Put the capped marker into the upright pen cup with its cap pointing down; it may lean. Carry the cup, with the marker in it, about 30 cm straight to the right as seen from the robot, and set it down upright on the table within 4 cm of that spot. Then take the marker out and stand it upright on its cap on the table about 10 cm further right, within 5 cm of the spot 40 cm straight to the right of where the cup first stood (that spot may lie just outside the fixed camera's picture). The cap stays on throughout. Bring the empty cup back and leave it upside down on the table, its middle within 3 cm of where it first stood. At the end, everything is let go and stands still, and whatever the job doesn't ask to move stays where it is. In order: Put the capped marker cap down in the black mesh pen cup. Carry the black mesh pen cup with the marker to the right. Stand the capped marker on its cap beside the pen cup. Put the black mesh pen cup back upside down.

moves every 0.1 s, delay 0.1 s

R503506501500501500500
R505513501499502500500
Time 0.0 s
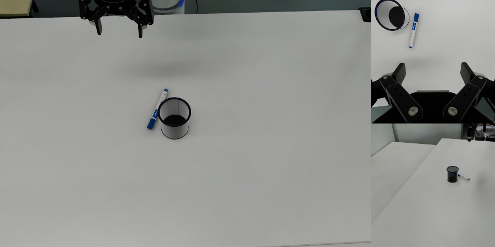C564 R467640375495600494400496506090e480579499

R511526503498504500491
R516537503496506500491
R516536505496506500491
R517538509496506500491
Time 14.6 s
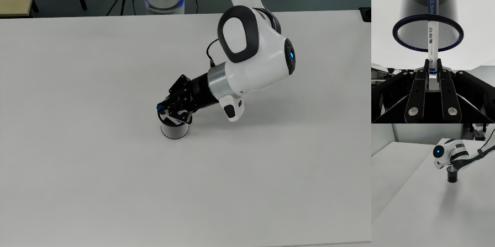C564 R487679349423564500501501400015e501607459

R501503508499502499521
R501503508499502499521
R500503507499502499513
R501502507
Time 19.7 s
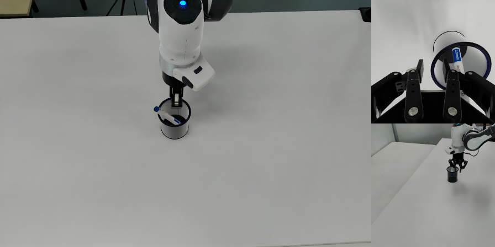C564 R497690362494600500500500400036e483589476

R498504499500501501480
R498504499501501501491
R498504499501501501491
R498504499501501501491
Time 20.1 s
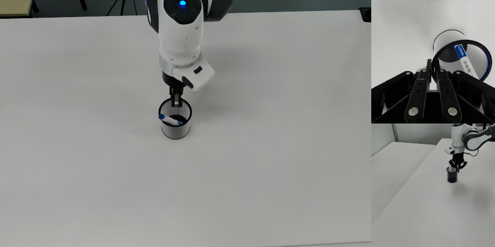C564 R497690361494600500500500400009e483589476

R498504499
R498504499
R498504499
R498504499
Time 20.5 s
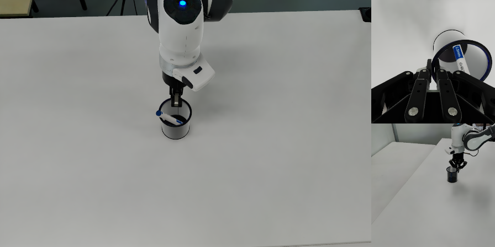C564 R497690361494600500500500400009e483589475

R498499499
R498493499
R489484500
R481476500
R469475501501500501492
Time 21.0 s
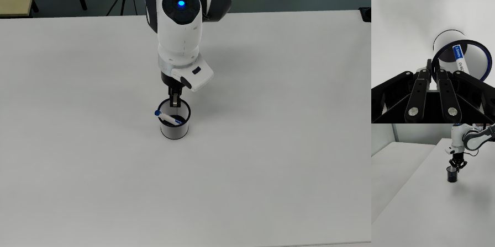C564 R496690361494600500499500400009e482589476

R459475502
R456478504501499501492
R454481506
R455484507501499500492
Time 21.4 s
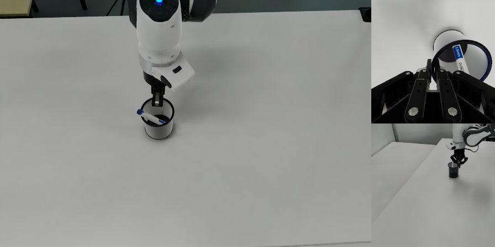C564 R484687360493600500496499400009e480589476

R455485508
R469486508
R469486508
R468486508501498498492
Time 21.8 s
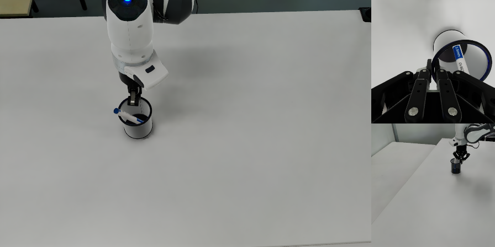C564 R470687361492600500495500400009e477589477

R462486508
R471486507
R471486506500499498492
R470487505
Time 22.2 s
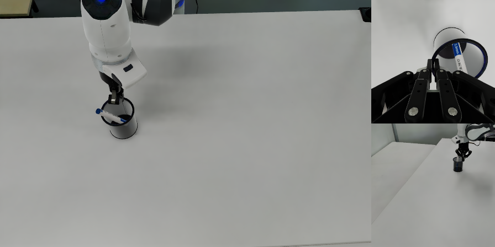C564 R459687362491600501494500400008e475589477

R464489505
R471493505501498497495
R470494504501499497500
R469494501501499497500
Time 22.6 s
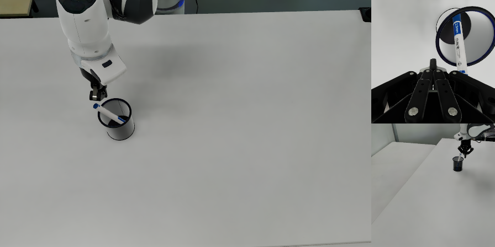C564 R446685363490600500493500400000e472588478

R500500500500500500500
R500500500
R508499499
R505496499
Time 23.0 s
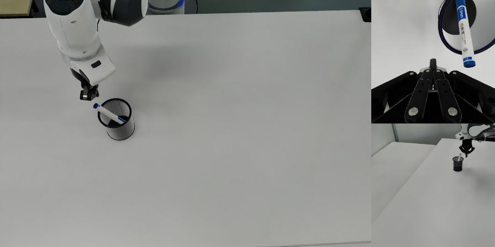C564 R442687364490600501492501400000e471589478

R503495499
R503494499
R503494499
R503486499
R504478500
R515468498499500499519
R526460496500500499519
